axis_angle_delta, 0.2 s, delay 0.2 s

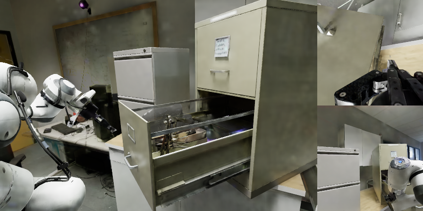R 365 75 285, 46 -50 -74, 51 83 -24, 0. Camera -168 -551 589, 81 54 -24, 54 -84 -5

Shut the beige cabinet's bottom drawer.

position: -5.5 -6.3 2.1; rotation: 0.21 -0.30 -0.93 7.3
